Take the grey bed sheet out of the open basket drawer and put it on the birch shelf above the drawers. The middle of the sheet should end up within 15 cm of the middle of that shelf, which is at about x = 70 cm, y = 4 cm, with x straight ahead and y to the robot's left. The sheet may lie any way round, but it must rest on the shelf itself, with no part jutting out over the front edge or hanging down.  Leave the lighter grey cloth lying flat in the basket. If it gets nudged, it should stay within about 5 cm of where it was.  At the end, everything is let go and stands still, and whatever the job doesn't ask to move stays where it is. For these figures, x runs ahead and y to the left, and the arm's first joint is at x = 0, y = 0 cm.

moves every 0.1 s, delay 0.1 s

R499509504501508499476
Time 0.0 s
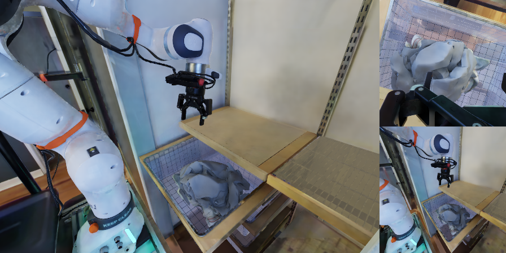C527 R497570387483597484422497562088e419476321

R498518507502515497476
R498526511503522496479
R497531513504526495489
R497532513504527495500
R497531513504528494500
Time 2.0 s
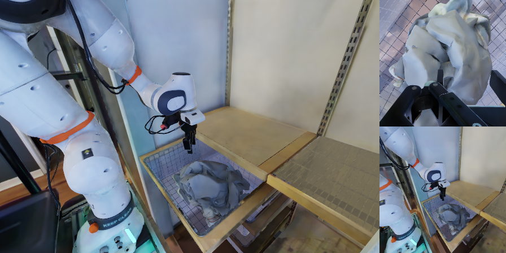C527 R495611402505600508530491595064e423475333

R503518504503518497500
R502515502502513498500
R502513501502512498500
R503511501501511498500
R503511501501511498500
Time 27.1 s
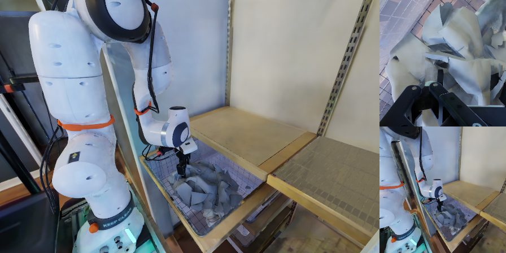C527 R485643397500600500528500596063e456481349

R502504503
R501504503
R501503502
R500502501
hold
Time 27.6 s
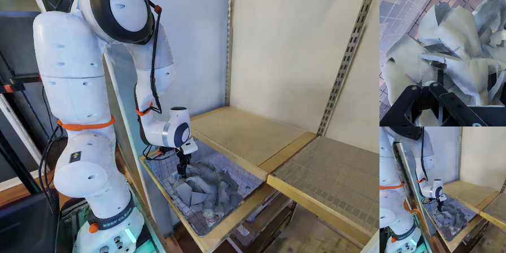C527 R485644398500600500530500595063e458481350

hold
hold
hold
R500499499500500500460
R500499499500500500460
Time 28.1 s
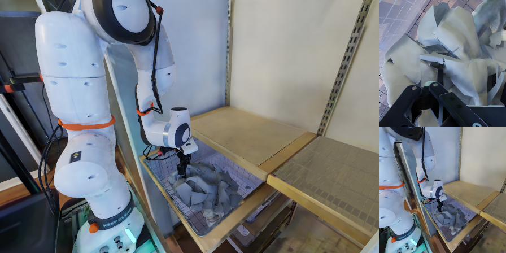C527 R485644398500600500530500595060e458482350

R500499499500500500460
R500499499500500500460
R500499499500500500460
R500499499500500500469
R500499499500500500479
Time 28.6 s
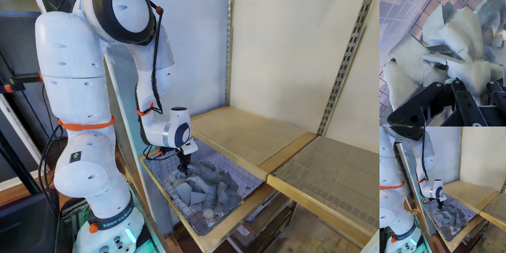C527 R485644398500600500530500595014e458482350

R500499499500500500486
R500499499500500500486
R500499499500500500486
hold
hold
hold
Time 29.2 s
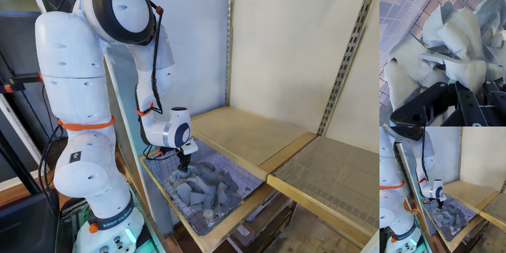C527 R485644398500600500531500595014e458482350

hold
hold
hold
hold
hold
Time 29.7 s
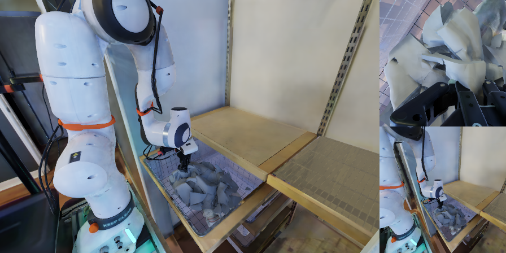C527 R485644398499600500531500595014e458482350

hold
hold
hold
hold
hold
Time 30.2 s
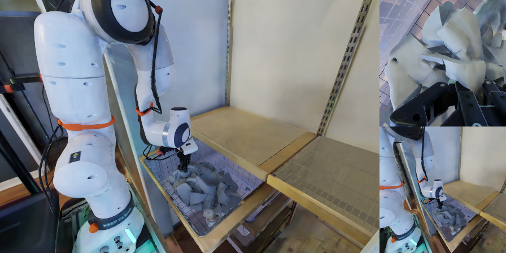C527 R485644398500600500530500595013e457481349

hold
R500497500
R500495500
R500493500
R501491499
R501491498
R501490498
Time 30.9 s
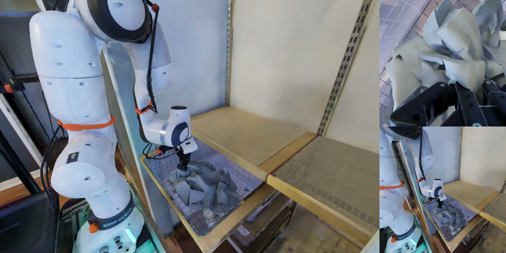C527 R485642398499600502531499595013e455480349

R501488497
R501486498
R501481498
R501477498498501499490
R501473499498503499490
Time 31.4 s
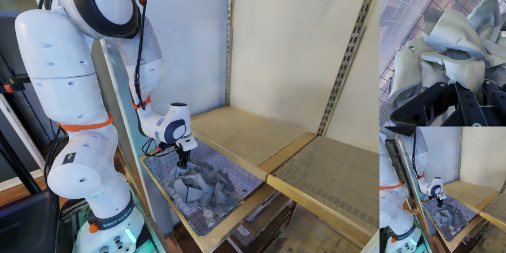C527 R484638398498600502532499595013e447478347

R501471499497504499490
R500469500497504499490
R499469502498505499490
R499468504499505499490
R499467505499505500490
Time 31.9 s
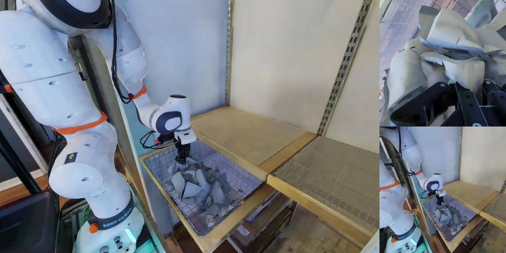C527 R484628397498600499539501592013e431476344

R499467505499505500490
R499467506499505501490
R500466507499505501490
R500466508499506501490
R500474509500505501490
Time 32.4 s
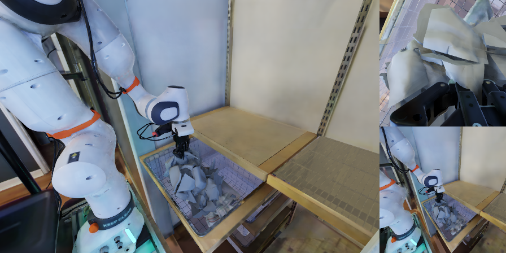C527 R483619396498600497543504590013e420476340

R500481509501504500490
R500488508501503501490
R499491508500503501490
R499493507500503502490
R499493507500503502490
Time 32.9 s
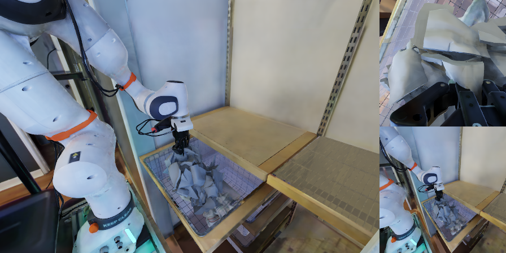C527 R483617397498600497544503590013e416476338

R500493507
R501495506
R501497504
hold
hold
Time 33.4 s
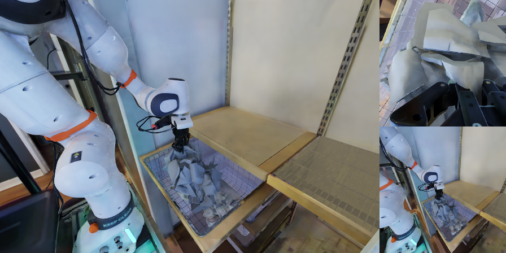C527 R483615399497600498546503589013e417476338

R501501498
R501502498
R501502499
hold
hold
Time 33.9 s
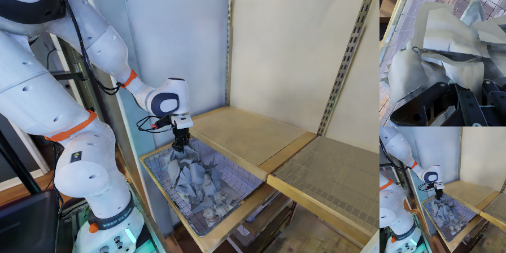C527 R483615399497600498546503589013e417476338

hold
hold
hold
hold
hold
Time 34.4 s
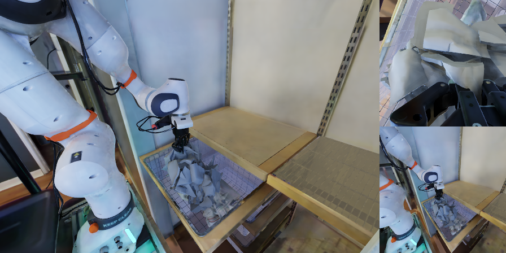C527 R483616399497600497546504589013e417476338

hold
hold
hold
hold
hold
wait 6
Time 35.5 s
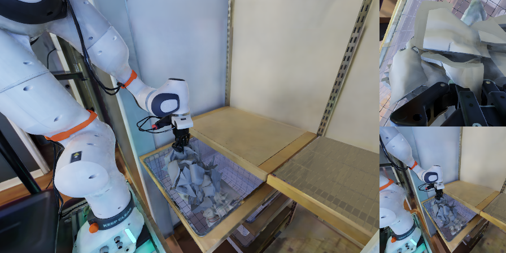C527 R483616399497600497546504589013e417476338

hold
hold
hold
hold
hold
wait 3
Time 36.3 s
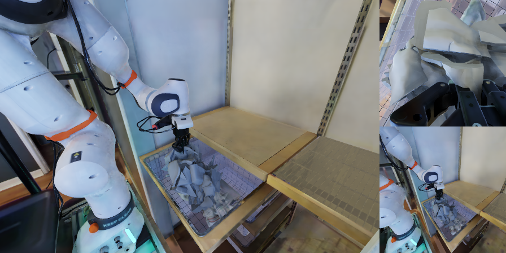C527 R484615399497600498546503589013e416476337

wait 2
R500493500
R500486500
R500475500500501499490
R499466498
R497455497
R495447497500502500490
R493442497501502499490
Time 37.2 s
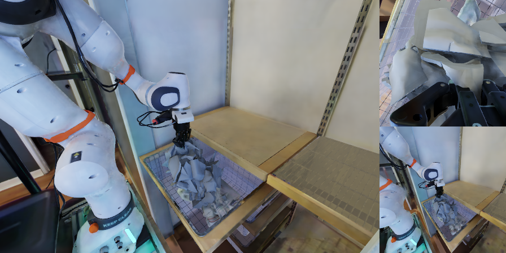C527 R485607400498600498547503588013e411478335

R492440497
R491439497501502500490
R490440497
R490440498501502500490
R491441498
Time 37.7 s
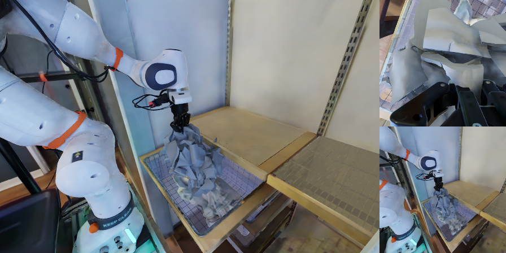C527 R485587400500600499549501587013e399482328

R490441498501502500490
R490442498
R491442499501502501490
R491442500501502501490
R493442501
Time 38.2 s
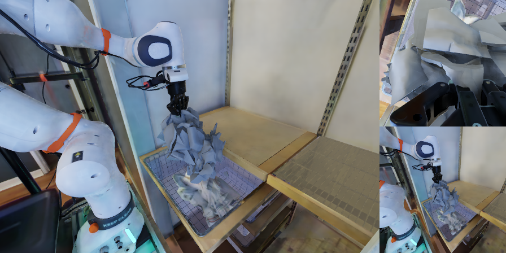C527 R485567401502600500551499586013e393485324

R494443502
R497443503
R499443504500501503490
R501444506499501503490
R503445508499500504490
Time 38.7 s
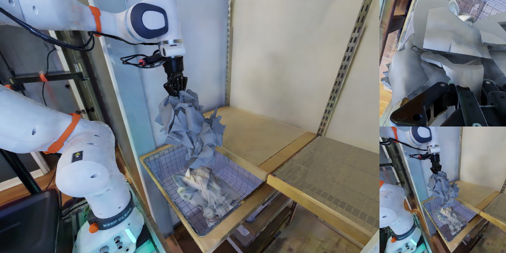C527 R486547402504600501552497585013e393485324

R506447510499500504490
R508448512499500505490
R509452512499500505490
R509455512500499505490
R507462511500499504490
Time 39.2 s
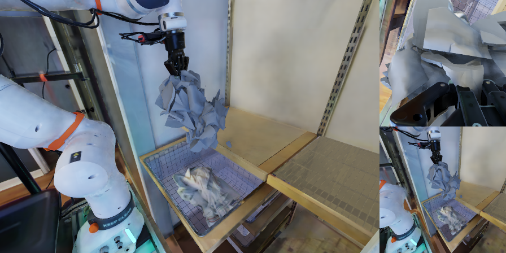C527 R490530406504600501553497585013e398482327

R506467510499499504490
R502477506499499504490
R499486504499499504490
R496492501499499504490
R495495500499500504490
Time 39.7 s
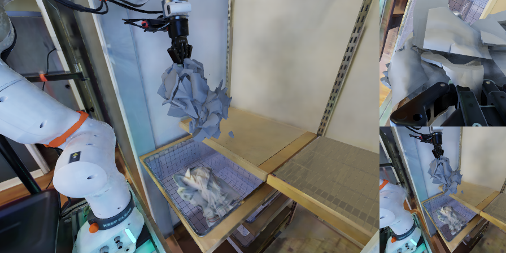C527 R493523408503600501553498585013e404479329

R494495499499500503490
R494495499499499503490
R495495500
R497497500
hold
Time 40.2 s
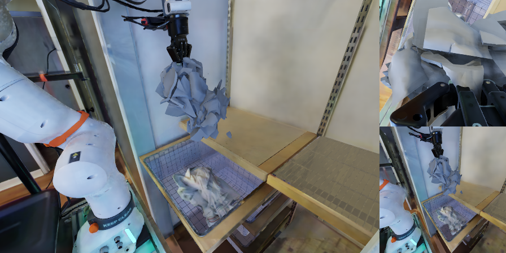C527 R491521408501600500553500585013e405479330

hold
hold
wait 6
R505500506
R512500511
R524500519501501500490
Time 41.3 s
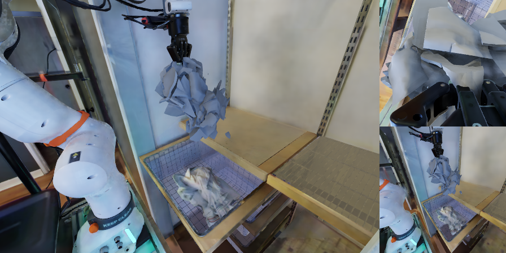C527 R492521409500600500552500585013e408478331

R534501526
R542501532
R548501535
R544501533499503498490
R544500534500504498490
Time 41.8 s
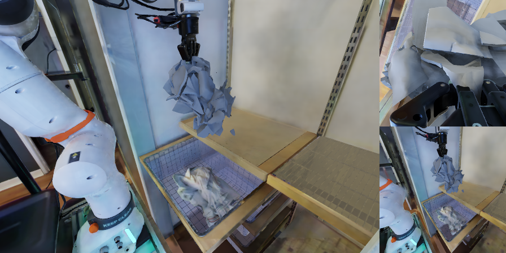C527 R502522416498600500552501586013e419476335

R545499535500504498490
R541498532500503498490
R542498534500503498490
R544499535500503498490
R540498533500503498490
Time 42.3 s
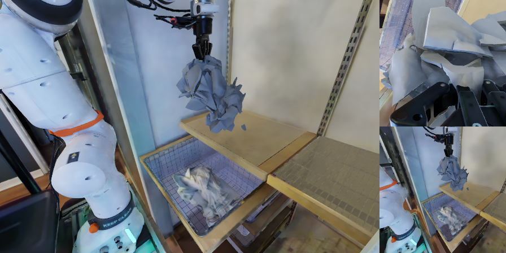C527 R516522426498600500553501585013e435476342

R540498534501503498490
R541498534501504499490
R536497532500503499490
R537498533500503500490
R537498535500503500490
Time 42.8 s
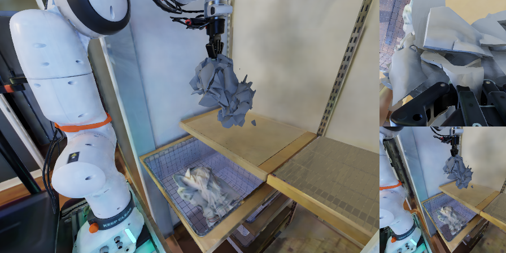C527 R531522436500600500555500584013e453481350

R533498533500503500490
R534503534500503500490
R535507535501503501490
R532508532501503501490
R530516531501503501490
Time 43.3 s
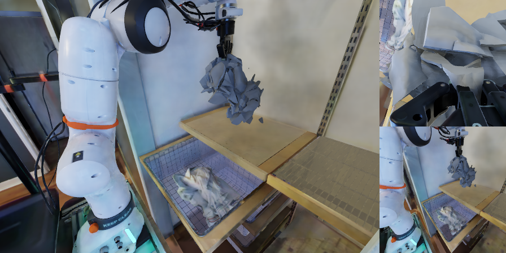C527 R543525445499600500556501583013e468490359

R529523529
R524523526
R519530521
R514535517
R511532513
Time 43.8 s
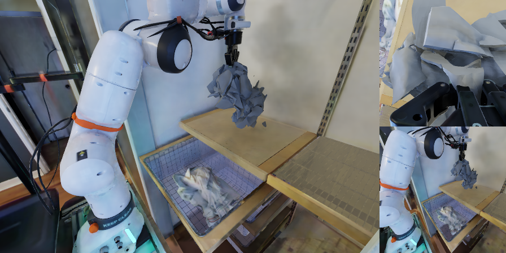C527 R550536451496600499557503582013e476498365

R508535511501502497490
R504540507501502496490
R501537504501502496490
R498540500501502497490
R496540497501502497490
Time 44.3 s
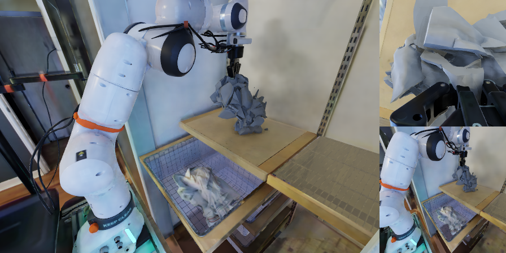C527 R554551455497600500557502582013e478499365

R494536496501502497490
R492533496
R491529496
R491525497
R492521497
